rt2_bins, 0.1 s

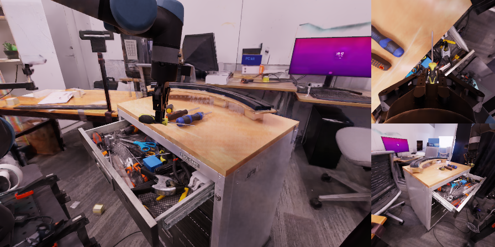R 469 -43 86, -18 1 -98, -71 -70 12, 24. Camera 201 -495 295, 58 71 -41, 77 -64 -1

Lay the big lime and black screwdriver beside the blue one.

0 151 123 128 128 126 157 255
